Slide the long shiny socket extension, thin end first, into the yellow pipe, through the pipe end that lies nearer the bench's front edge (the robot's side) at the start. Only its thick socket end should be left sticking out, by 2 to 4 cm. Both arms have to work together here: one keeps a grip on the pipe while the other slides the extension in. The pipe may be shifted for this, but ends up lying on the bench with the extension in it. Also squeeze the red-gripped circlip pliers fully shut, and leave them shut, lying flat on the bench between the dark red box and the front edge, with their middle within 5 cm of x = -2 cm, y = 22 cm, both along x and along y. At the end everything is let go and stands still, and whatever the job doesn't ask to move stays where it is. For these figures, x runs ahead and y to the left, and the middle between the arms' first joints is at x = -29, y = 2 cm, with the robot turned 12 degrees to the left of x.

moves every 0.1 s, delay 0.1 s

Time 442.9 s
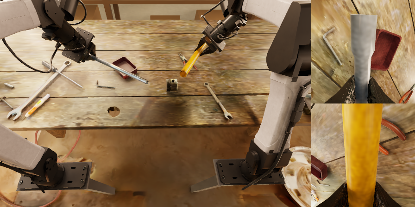C558 R545614383450586513571549450025 L443603364512590541542458580014

R452486526506512521490 L476477520519486491490
R450482528507514522490 L474475522520485491490
R456481525507511519490 L478477520518487491490
R453473528510512521490 L474474522521486492490
R450465533513514522490 L472471524523485492490
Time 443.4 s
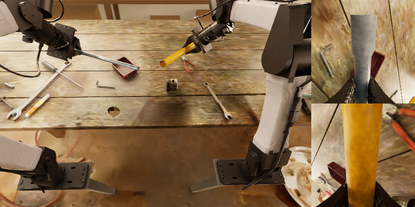C558 R533617389442578523553558438025 L432598365510584554527446580014

R457466529513511520490 L477474522521487493490
R454459530515512520490 L473469524523486493490
R453454533518513520490 L472467525524486494490
R459454531518512519490 L475469524523487495490
R461453530518511517490 L476469523523487496490
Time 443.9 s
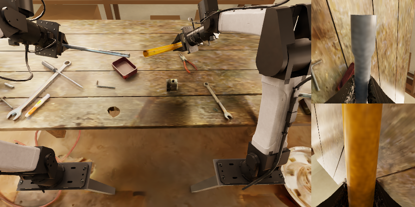C558 R520618396436568536532566432025 L421594368504576565513435575014

R465452528518511516490 L479469523522488496490
R469454527518510515490 L478470521521488497490
R472457525517509513490 L478469521521489498490
R476459523517507512490 L481470520520490499490
R478460522517506511490 L483471518519491499490
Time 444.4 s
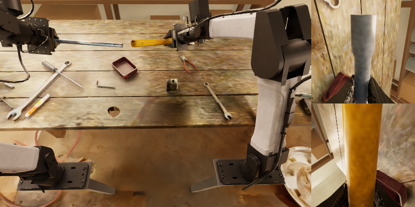C558 R512614401435559548517572433025 L414591370499570572505428570014

R480464520516505510490 L484472517519491499490
R480466518515504509490 L484472517518491499490
R479468517515504509490 L483472516518491500490
R479470517515504509490 L483471517519491500490
R480472516514503508490 L485471516518492500490
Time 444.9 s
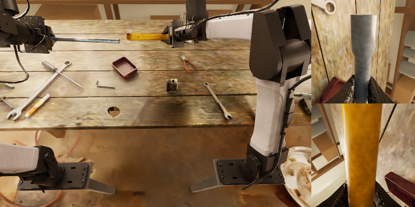C558 R509611404436554555509576435025 L411589371496567575502425567014

R483474514513501507490 L487473515517493500490
R486476513513501506490 L490473515516494500490
R487477513513500506490 L490474514516494500490
R487477513513500506490 L491474514516494500490
R487478512512499506490 L491474514516494500490
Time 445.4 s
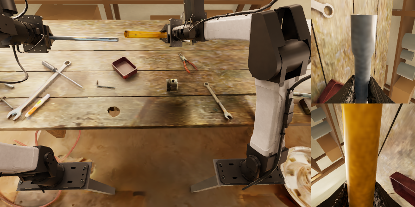C558 R507609404437552557506577437025 L410589371495565576500424565014

R488479511512499505490 L492474514515495500490
R490481509510499504490 L493475515514496501490
R493482509509500504490 L495478514512498501490
R496483509508500503490 L497482512510499501490
R498485508507500503490 L498486509508500501490
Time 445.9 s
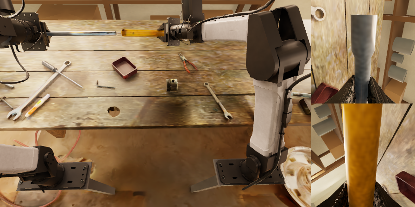C558 R504607406435547559504580440025 L408586373492559580497420559014

R499489506505500502490 L499489507506500501490
R500492504503500501490 L500492505504500501490
R501495503 L500495503
R501497502 L500497502
R501498502
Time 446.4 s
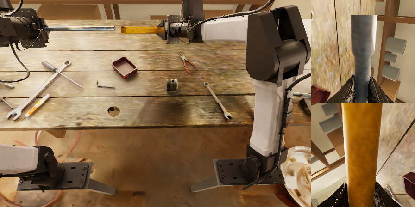C558 R504605407434543561503583444025 L408583375491555583497416555014

R501497501
R501497501
R500497501
R500497501
R500497501
R500497501
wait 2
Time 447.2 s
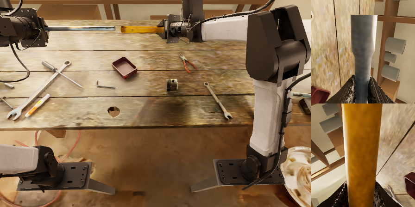C558 R504604407434543562503583445025 L408582375491554583497416554014

hold
R500502499
R500502499
R500502499 L506501501
R500502499 L512503503
R500502499 L513504504
R500502499 L514504505
R500502499 L509506507
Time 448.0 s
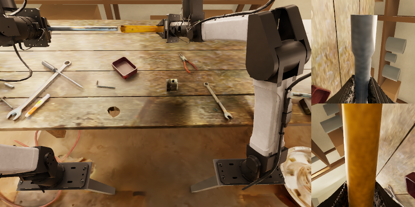C558 R504604407434543562502583445025 L410583375491554583498416554014

R500502499 L504508509
L501510512
L501513515
L502514514
L503514514
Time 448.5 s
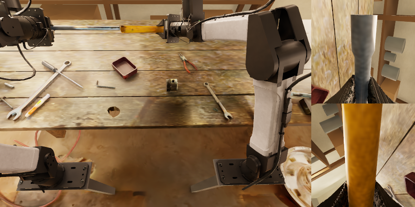C558 R504604407434543561503583445025 L412583377490554584498416554014

L503511514
L503510514
L504510514
L505509515
L504507513
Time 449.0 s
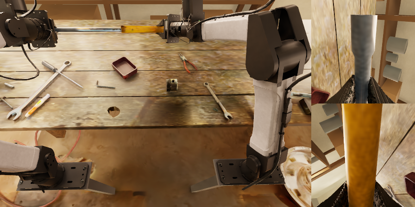C558 R504604407434543561503583445025 L412586379490555583498416555014

L503505512
L501503510
L501502509
L502503509
L502503509
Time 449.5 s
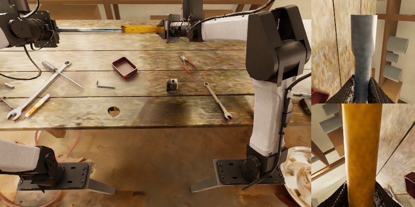C558 R504604407434543561503583445025 L413587380490555583498416555014

L502502508
L501501506
R499499499 L499499503
R498498498 L499499502
R498498498 L498499501
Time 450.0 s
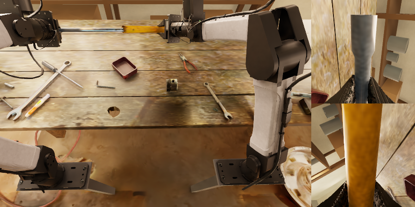C558 R505605408435544562502583444025 L414588382491555583498417555014

R498498498 L498499501
R497498498 L498499501
R497499498 L499499501
R498499498 L498499501
R498499498 L498499501
R498498498
R498498498
R498499498
R501497495501502499490 L501500501
R504495492501504497490 L502501502
R511491486501509494490 L502502502
R516485480501514492490 L503503501
R520475475503518488490 L504500500
R522469472503520486490 L504497498
R521468469503521486490 L505496497
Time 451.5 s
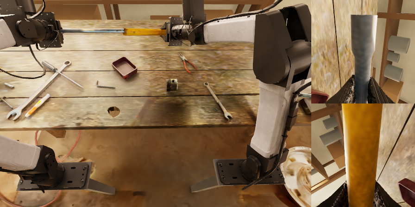C558 R509605404446549569502582443025 L414589383491555583498417555014

R520469467502522486490 L506496495
R519473466501521486490 L507495494
R517476467501520488490 L506494493
R516480471500518490490 L505494492
R514483473500515491490 L506493491
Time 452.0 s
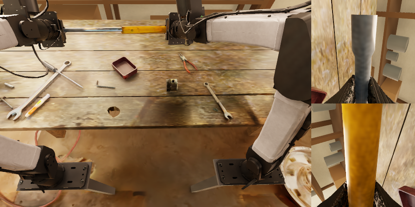C558 R513596395471553579503583445025 L417589383492555583497416555014

R513485476500513492490 L506493491
R512485478500512493490 L506493491
R512486479500511494490 L506492491
R512486480500510494490 L506492490
R512485481501510493490 L505492490
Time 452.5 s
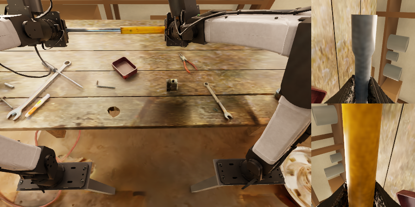C558 R514594390483555582502583445025 L418589383491555583497416555014

R512484481501510493490 L505492490
R511484482501508494490 L504492490
R511485485500507494490 L503491490
R511486487500505495490 L502491490
R510486489500505495490 L501491490
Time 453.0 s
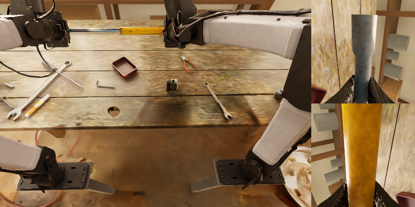C558 R515593388489555583501583445025 L420589383491555583498416555014

R510486489501504495490 L501491490
R510486490501504495490 L501491490
R510487491501504496490 L500491491
R508491495501503497490 L499493493
R507497498500503497490 L498499496
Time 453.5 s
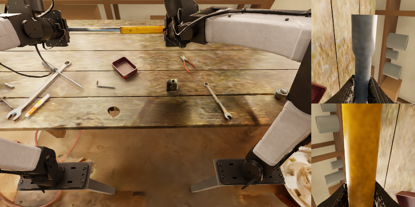C558 R516589385491555583502584445025 L421586382491554584498416554014

R506503500499502498490 L498504498
R506506501499502498490 L498506499
R505506502 L498506499
R505505502 L498505500
R504504502 L499504500
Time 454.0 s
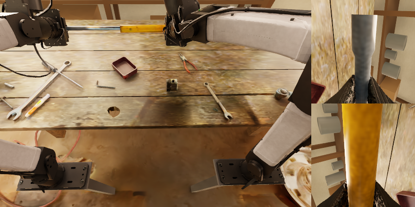C558 R516588384493554584502584446025 L421586381491554584497416554014

R503504502 L500504500
R503504502 L501504500
R503504502 L500504500
R502504502 L500504500
R502504501 L501504500
R502504501 L501504500
R501504501 L501504500
R501504501 L500504500
R500504500 L501504500
R500504500 L501504500
R500504500 L501504500
R501504501 L500504500
R500504501 L500504500
R500503500 L501503500
R500502501 L501503500
R500502501 L501502500
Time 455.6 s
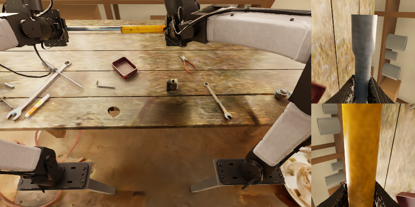C558 R516589384493555583503584445025 L420586381490554584497416554014

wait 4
R500497496500503498490 L510501498
R501494490500507496490 L520501496
R501494491500507496490 L533501497
R500493493500505498490 L543500498
R500491497501504500490 L537499499501499497490
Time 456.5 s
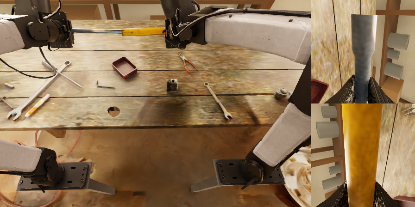C558 R517590383498555583505583445025 L426587380490554583500416555014

R501491499501504500490 L537499500500498496490
R501490500501504501490 L539498501500498496490
R500489500501503501490 L545496502501498497490
R498489501502502502490 L547492503501499498490
R497488502503502503490 L544489503
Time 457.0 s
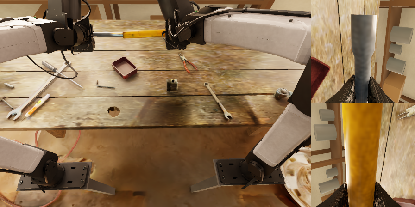C558 R518590381501557582506582443025 L443590380491555583498417555014

R496490503503501503490 L538490502
R497493503502501503490 L529493501
R497496502 L523496499
R497499501 L518498498498498501490
R497499500 L515499498497498501490
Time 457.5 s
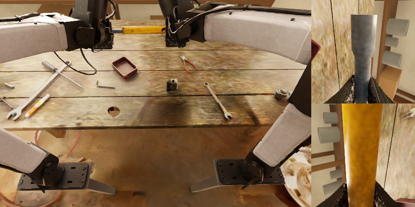C558 R518588382503555583503583445025 L457588381492552585497415552014

R497499501 L512499498497498501490
R496499501 L510499498497498501490
R497499501 L509499497497498501490
R497499500 L509499497497498501490
R497499500 L509499498497499501490
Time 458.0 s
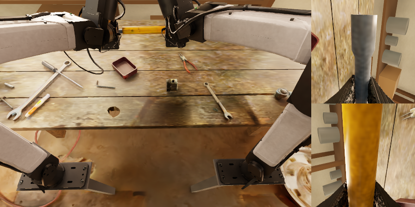C558 R518588382503555583503583445025 L462588381492552585497414552014

R497499500 L508500498497499501490
R498499500 L505500498496499502490
R498499500 L503501497496499502490
L502501497496499502490
L501501497497499501490
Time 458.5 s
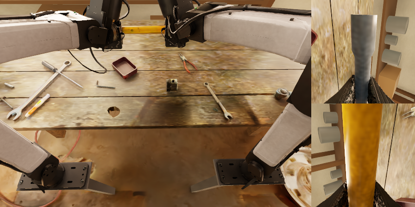C558 R518588382502555583502583445025 L464588381492552585497414552014

L501501497497499501490
L501501497497499501490
L501501498497499501490
L501502498497499501490
L499503498
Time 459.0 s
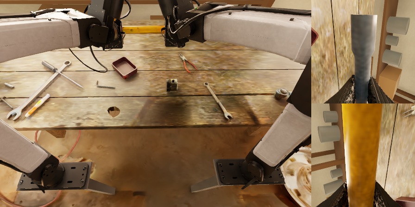C558 R517588382501555583502583445025 L465587381491553584497415553014

L499503499
L499503499
L499503499
L499503499
L499503499499500501540
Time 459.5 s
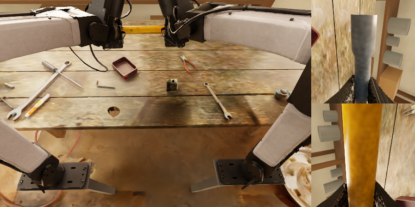C558 R517588382501555583502583445025 L465587381490553584496416553014

L499503499499501501540
L499503499499501502530
R502497501 L498507498498501503500
R502496502 L498507497498501503500
R502496502 L498507497498501503500
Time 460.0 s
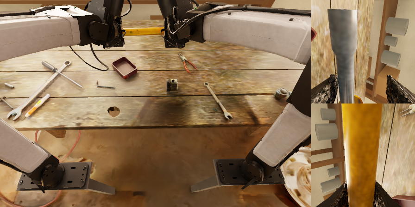C558 R517589382500556583504582444025 L465586382491553585494415552052

R502496502 L498507497498501503500
R502496502 L490508498498501503500
R502496502 L482509499498501502500
R502497502 L475510499
R502496502 L473505500
R502497502 L477498499
R502497502 L484491498502503498500
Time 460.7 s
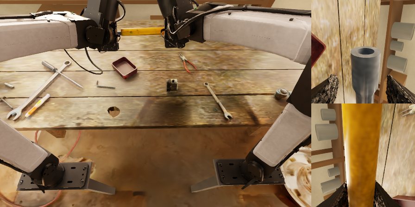C558 R517589382501556583504583444025 L458592382488556582497417556052

R501497501 L489488497503503498500
R501497501 L490489498503503498500
R500497501 L490492497502502498500
R500498501 L489493497502502498500
R500498501 L489493497502502497500
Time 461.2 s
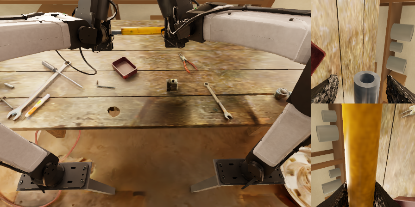C558 R517588382501556583503583444025 L454592382488555582498417555052

L489492497502502497500
L492491497502502497500
L495490497502502498500
L498491496502502498500
L498491496502502498500
